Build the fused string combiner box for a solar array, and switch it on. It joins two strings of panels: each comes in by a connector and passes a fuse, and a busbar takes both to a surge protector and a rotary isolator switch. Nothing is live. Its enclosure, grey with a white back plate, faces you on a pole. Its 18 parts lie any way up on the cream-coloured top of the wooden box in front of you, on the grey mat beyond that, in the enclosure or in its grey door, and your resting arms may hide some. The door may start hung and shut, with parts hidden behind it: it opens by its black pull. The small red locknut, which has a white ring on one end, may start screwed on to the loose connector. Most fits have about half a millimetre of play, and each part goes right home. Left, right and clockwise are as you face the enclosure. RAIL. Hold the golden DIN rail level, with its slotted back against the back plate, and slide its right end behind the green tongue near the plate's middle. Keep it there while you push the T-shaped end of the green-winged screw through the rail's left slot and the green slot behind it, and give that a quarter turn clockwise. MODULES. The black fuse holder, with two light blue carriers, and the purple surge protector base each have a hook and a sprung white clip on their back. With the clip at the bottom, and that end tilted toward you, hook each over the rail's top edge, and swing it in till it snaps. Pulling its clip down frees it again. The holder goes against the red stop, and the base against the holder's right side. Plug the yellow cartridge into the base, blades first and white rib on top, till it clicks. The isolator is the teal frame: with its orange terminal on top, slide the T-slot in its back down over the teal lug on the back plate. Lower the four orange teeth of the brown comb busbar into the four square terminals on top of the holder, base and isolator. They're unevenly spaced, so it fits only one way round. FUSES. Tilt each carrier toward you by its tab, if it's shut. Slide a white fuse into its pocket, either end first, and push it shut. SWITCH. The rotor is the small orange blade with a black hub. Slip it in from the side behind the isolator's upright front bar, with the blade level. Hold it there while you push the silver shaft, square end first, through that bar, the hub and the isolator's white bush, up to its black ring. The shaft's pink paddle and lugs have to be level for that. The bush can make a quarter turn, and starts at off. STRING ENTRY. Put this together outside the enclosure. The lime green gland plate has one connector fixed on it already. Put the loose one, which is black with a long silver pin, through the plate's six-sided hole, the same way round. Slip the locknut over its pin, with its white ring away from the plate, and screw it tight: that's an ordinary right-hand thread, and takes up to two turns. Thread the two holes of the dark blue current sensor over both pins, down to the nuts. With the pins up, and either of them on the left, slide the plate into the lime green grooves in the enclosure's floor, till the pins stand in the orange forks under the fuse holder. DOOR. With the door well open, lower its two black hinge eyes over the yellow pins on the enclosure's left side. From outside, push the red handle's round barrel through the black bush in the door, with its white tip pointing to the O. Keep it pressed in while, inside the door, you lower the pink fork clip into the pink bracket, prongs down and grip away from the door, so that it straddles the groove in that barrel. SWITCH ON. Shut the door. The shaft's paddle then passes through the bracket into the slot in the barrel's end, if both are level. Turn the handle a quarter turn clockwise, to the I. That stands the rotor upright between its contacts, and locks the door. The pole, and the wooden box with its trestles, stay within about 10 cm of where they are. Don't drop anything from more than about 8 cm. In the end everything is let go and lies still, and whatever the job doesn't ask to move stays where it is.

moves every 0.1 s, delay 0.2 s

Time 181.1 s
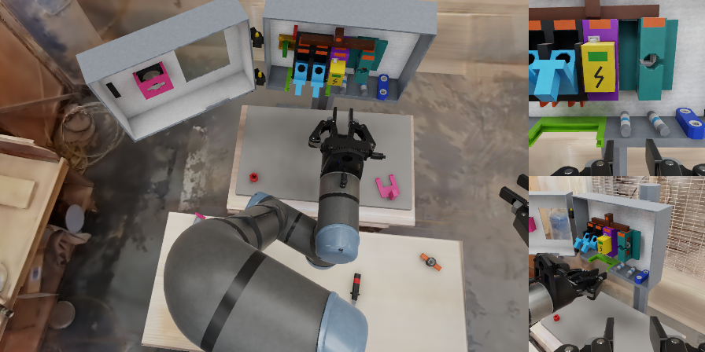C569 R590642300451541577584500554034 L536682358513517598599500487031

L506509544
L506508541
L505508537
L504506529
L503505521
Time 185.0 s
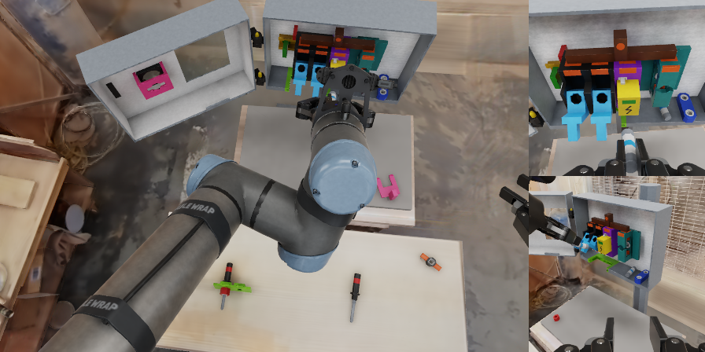C569 R590642300451541577584500554034 L525654347510566574599503484013

L471484519489499500490
L472486520490499500490
L475489520491499500490
L478492519492500500490
L483496519494500500490
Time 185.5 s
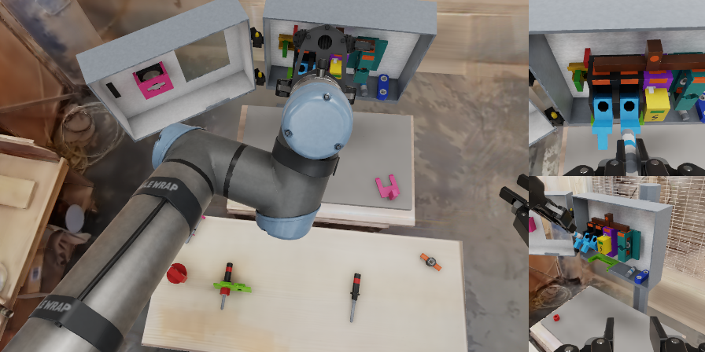C569 R590642300451541577584500554034 L517650353509575565599501485013

L486500518495500500490
L491506518496500500490
L495509517
L498511516
L500512516
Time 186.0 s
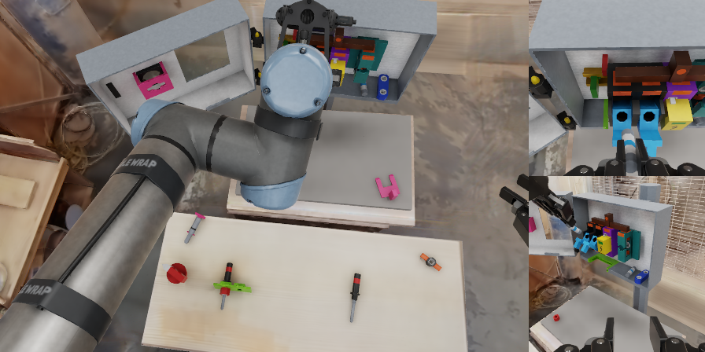C569 R590642300451541577584500554034 L512649358509579560599500485013

L501511514
L502510512
L501506508
L501504505
L501501503
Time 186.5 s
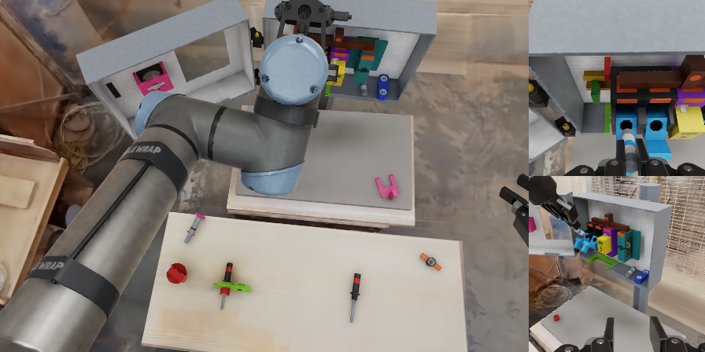C569 R590642300451541577584500554034 L511653363509580559599500485013

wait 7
L500501501
hold
hold
L500502502499500500490
L500502503
L500502503498500501490
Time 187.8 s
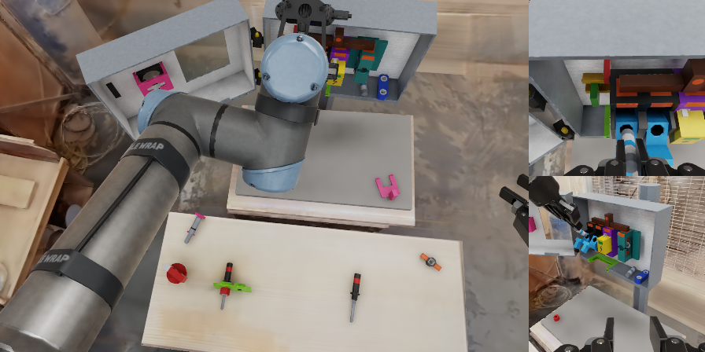C569 R590642300451541577584500554034 L512653364509580559599500485013

L500502503
L500502503
L500502503
L500502502
L500503502
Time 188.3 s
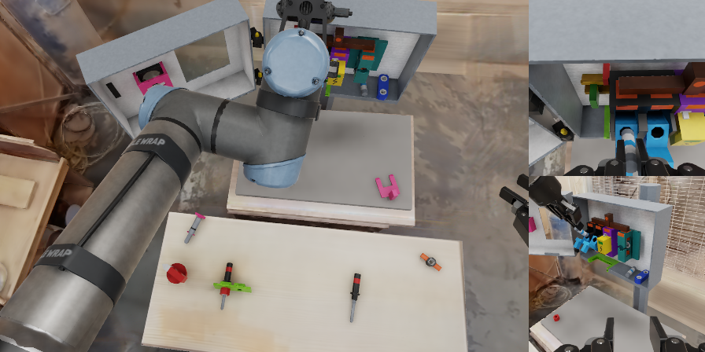C569 R590642300451541577584500554034 L512654365509581558599500485013

L500503502
L500503501
L500502502
L500502502
L500502502
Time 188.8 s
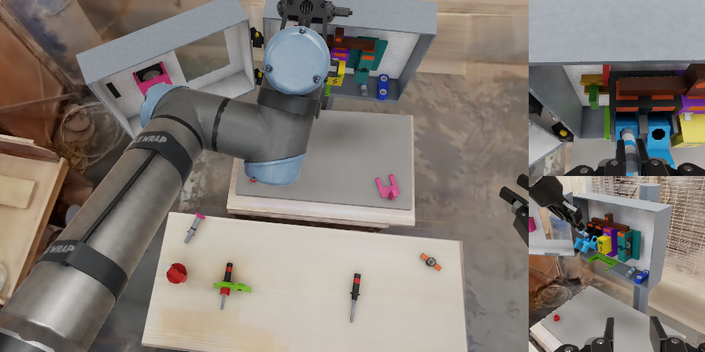C569 R590642300451541577584500554034 L512655365508581558599500485013

L500502502
L500502502
L500503502
L500503502
L500504502
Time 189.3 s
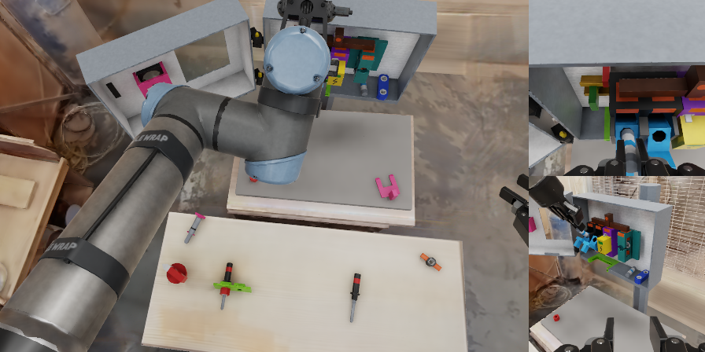C569 R590642300451541577584500554034 L512655366508581558599501485013

L500504502
L500504502
L500504502
L500503502
L500503502
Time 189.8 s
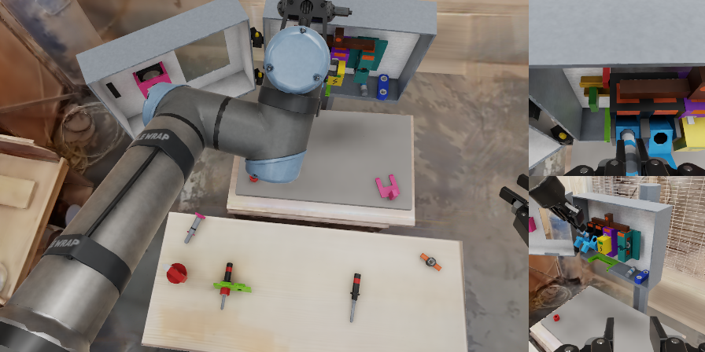C569 R590642300451541577584500554034 L512656367508581558599501485013

L500503502
L500503502
L501503503
L501503503
L501503503
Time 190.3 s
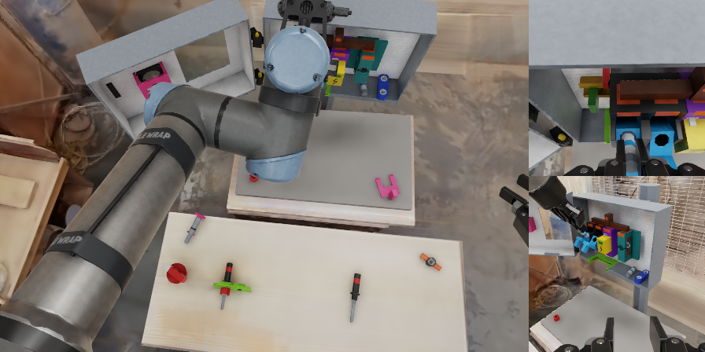C569 R590642300451541577584500554034 L512656368508581558599501485013

L500500500
L500500500
L499500499
hold
L499500498
L499500498
L499499497
L499499496498500500490
L499499496
L499499496
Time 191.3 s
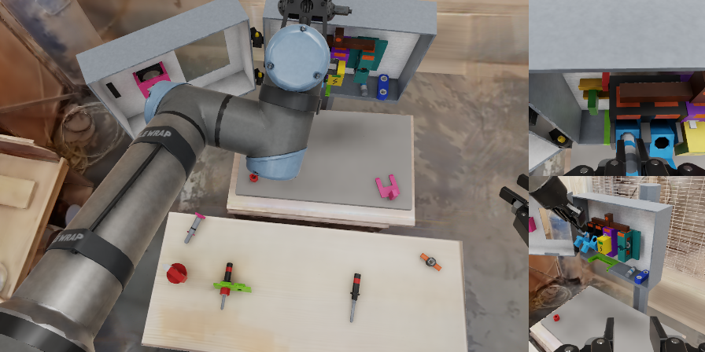C569 R590642300451541577584500554034 L512656368508581558599501485013

L499498497
L499498498
L499498499
L499498499
L499498499
